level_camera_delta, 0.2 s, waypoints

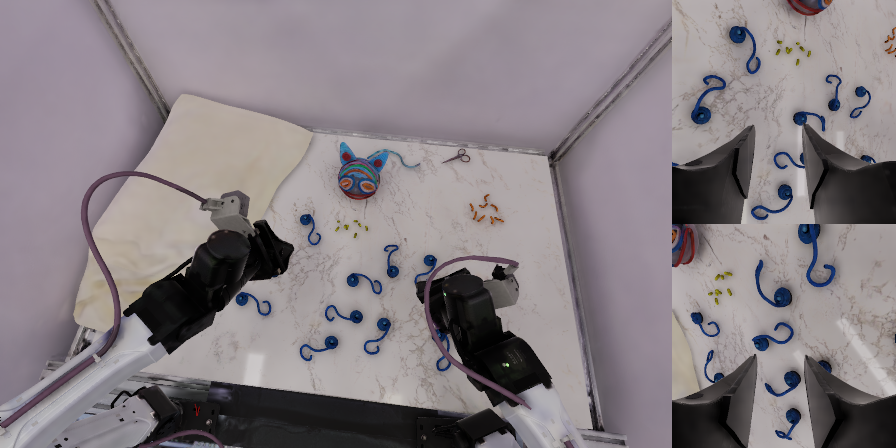R 191 707 194, 6 71 70, 56 56 -61, 39. L -105 647 263, 33 53 78, 89 -46 -7, 39. Camera 864, 1 90 44, 100 -1 0

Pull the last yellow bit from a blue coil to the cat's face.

R505504497502498498501 L496497505500500500501
